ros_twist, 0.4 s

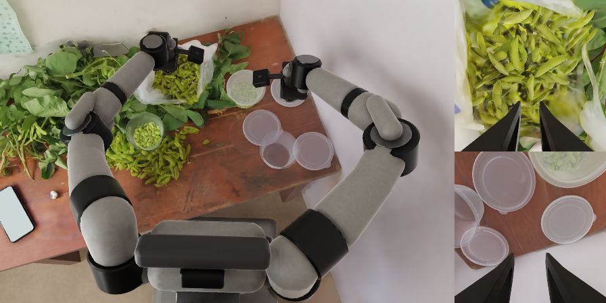R 465 -200 154, 1 -1 -100, 100 -2 1, 33. L 562 155 98, 0 1 -100, -100 3 0, 20. Camera -27 -28 1186, 29 0 -96, 3 -100 1

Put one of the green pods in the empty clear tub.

right_twist: {linear: {x: 0.054, y: -0.003, z: -0.020}, angular: {x: 0.00, y: 0.00, z: 0.00}}
right_gripper: {position: 0.034}
left_twist: {linear: {x: 0.000, y: 0.000, z: 0.000}, angular: {x: 0.00, y: 0.00, z: 0.00}}
left_gripper: {position: 0.020}
